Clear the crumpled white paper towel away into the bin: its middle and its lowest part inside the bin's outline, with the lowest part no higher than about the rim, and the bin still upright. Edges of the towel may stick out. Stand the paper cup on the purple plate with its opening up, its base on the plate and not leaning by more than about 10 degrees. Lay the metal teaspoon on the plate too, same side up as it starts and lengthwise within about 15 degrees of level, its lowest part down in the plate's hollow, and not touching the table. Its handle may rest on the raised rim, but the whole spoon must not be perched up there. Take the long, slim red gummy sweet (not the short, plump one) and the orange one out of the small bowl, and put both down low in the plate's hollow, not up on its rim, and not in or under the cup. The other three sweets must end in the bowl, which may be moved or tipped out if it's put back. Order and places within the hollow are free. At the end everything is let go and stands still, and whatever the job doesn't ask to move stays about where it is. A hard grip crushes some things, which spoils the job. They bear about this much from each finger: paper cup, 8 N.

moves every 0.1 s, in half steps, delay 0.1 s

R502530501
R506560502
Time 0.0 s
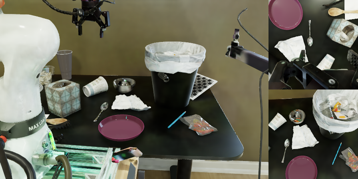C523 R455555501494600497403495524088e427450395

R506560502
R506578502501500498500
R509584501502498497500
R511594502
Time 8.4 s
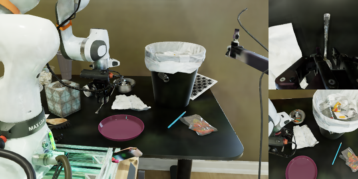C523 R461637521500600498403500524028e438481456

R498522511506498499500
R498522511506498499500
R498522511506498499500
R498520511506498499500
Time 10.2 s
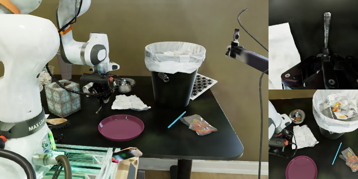C523 R460642521500600498403501523005e438484458

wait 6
R498470499
R498440499
R501418491
R502402482
R505414458497500501496
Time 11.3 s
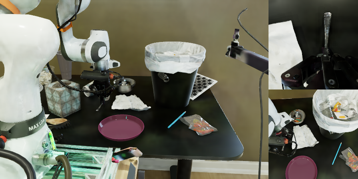C523 R461637522500600497403501523005e438482456

R508430436
R511454412494500501496
R516472398493498503496
R517480397493498503496
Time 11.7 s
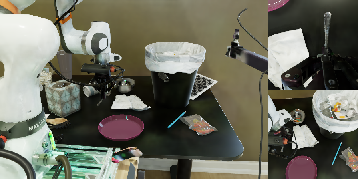C523 R464629515500600495403502524005e437475450

R519482396493496503496
R524482396495494504496
R526480398495494504496
R519480422498494503496
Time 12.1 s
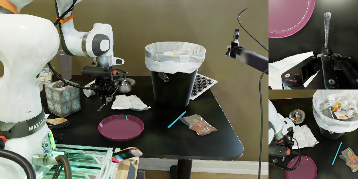C523 R467630501499599489403502526005e438471446

R519480422501494503496
R519480419501494503496
R522482410501494503496
R520482428502494501496
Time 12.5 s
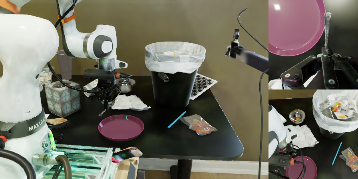C523 R470629488498599485403502526005e440468443

R522482426502494501496
R523482424502494501496
R523482420501492503496
R524490418501494503496
